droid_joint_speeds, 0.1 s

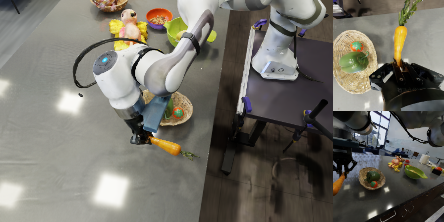R joints 36 55 30 -60 -10 102 62, 615 -396 62, 1 28 -96, 100 -5 -1, 17. Camera 987 -238 805, -55 -15 -82, -27 96 1

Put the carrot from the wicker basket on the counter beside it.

[0.00, 0.07, -0.01, -0.03, -0.02, 0.10, -0.01, 1.00]
